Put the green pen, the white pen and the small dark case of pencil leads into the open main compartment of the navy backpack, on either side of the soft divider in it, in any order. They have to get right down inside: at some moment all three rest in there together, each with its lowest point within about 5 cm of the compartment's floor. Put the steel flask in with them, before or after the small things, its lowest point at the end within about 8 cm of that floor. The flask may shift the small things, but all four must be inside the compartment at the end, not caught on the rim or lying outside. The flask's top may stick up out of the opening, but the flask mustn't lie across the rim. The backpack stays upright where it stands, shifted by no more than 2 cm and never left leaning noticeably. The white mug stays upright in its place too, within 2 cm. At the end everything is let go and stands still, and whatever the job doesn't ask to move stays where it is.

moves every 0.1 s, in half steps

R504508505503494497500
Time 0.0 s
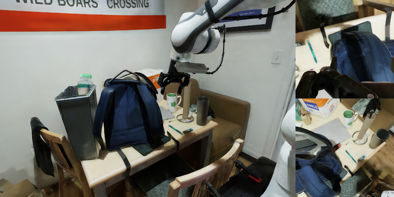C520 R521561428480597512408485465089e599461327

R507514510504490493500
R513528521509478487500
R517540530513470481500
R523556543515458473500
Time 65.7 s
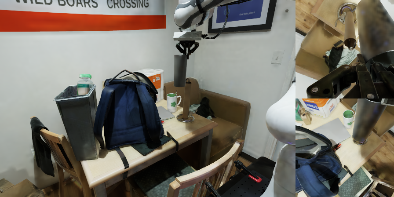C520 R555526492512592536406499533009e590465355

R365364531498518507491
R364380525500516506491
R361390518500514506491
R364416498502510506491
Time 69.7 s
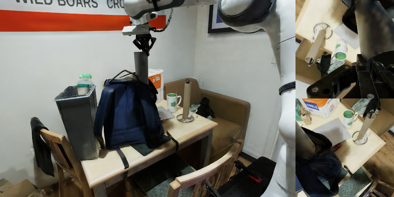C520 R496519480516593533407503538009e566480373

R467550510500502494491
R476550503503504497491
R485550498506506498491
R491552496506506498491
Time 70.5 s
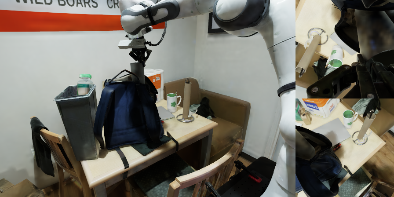C520 R490534481517593533407504537009e564482374

R508538491505506496491
R510536493505506496491
R512536492505506496491
R512536492506506498491
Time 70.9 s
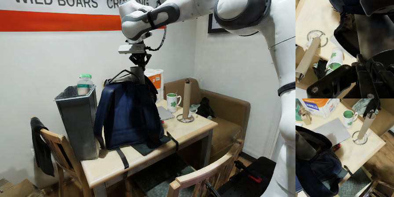C520 R490539480517593533407504537009e565482374

R513536494506504498491
R513536494505504496491
R513532494505506496491
R513528494505506496491
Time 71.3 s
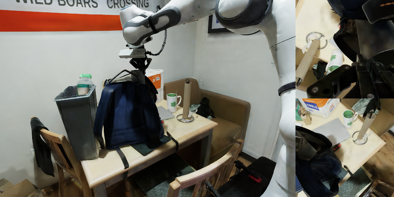C520 R490545479517593533407503537009e565481373

R511520495505506496491
R511512495505504496491
R511506495505504496491
R512502497505504496491
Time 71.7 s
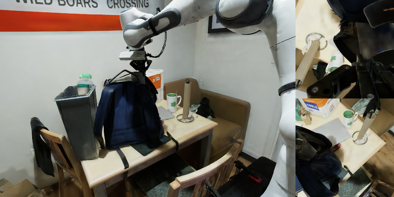C520 R490546479517593533407503537009e566481373

R512502497503504497491
R510502497503506497491
R508500498503504497491
R506500498
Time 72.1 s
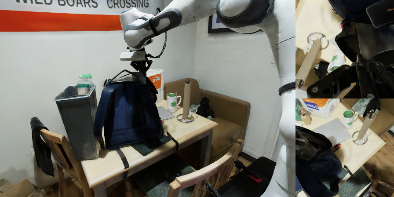C520 R491547479518592534408504539009e566481373

hold
hold
hold
hold
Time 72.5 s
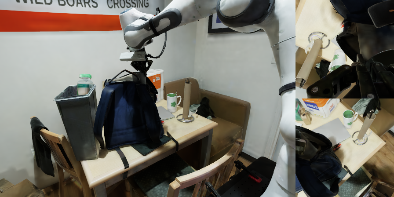C520 R492547479519592534408504539009e566480372

hold
hold
R498498501500500500521
R500496500500500500521
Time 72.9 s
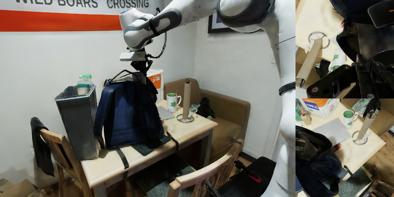C520 R492546479519592534408504539014e566480372

R500496500500500500521
R500500500500500500512
R502504499
R502508501
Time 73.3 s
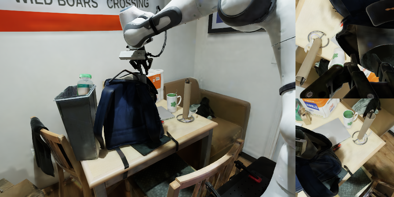C520 R491545479518592535408503539031e566480372

R502498499
R501488498
R498468494
R496448493
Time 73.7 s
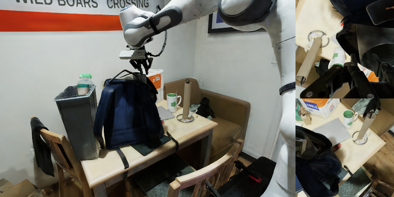C520 R491543478518592536408503539031e566479371

R495432489
R494424487
R492430488
R493438490494498500500
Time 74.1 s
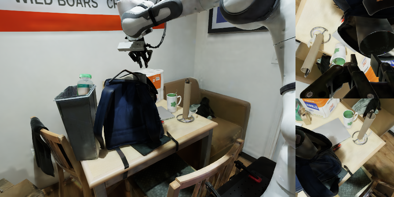C520 R491533477519591537409503541031e566478370

R493454492494498500500
R492468494494498500500
R493484496492496500500
R493494498492496500500
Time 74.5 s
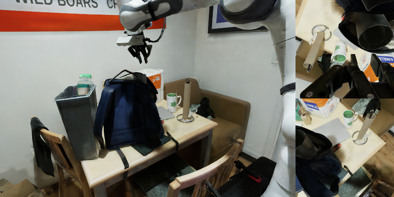C520 R491527476519591537409503541031e565478369

R494500500492496500500
R494502500492498500500
R493502498492498500500
R494502500492498500500
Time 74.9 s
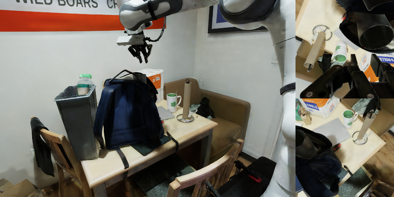C520 R491527476520591536409504541031e565479369

R492504500494498502500
R492504502
R494502502
hold
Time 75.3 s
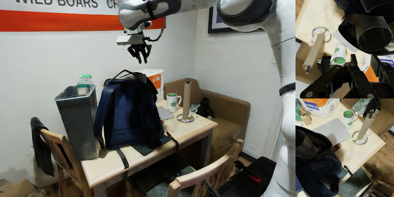C520 R490528476519592534408504540031e564480370

hold
hold
hold
hold
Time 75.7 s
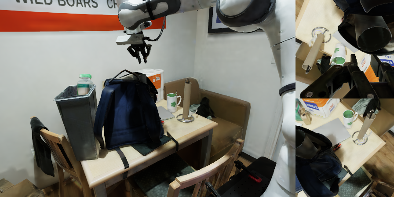C520 R490527476519592534408504540031e564480371

hold
hold
hold
hold
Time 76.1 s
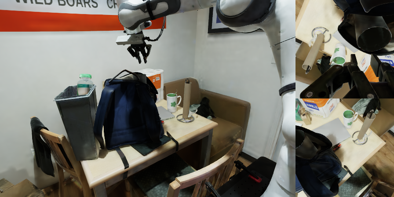C520 R490527476519592534408504540031e564480371

hold
hold
hold
hold
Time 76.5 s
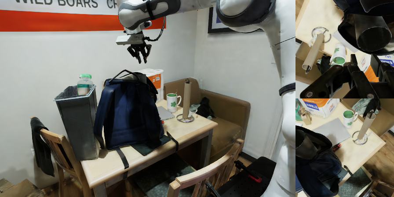C520 R490527476519592534408504540031e564480371

hold
hold
hold
hold
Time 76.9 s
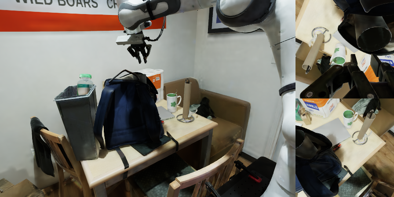C520 R490527476519592534408504540031e564480371

done
